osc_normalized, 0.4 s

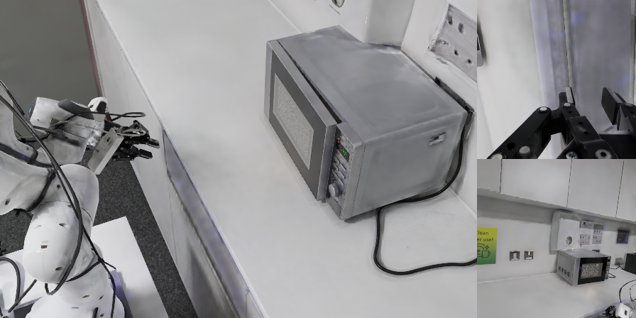R 275 377 -23, 80 -10 -59, -58 10 -81, 36. Camera 1 -807 1080, 30 66 -69, 91 -41 0

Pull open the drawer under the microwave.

[-0.017, 0.050, -0.060, -0.027, -0.029, 0.029, 0.17]
